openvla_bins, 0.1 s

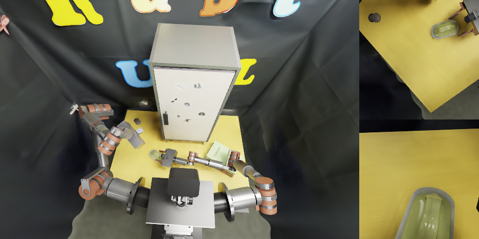R -170 300 1278, -89 -10 45, 32 -84 44, 72. L -241 97 877, -1 17 99, 65 75 -12, 72. Camera 1396, 2 -51 -86

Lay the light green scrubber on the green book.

128 131 137 120 142 133 254 128 128 128 128 128 128 255
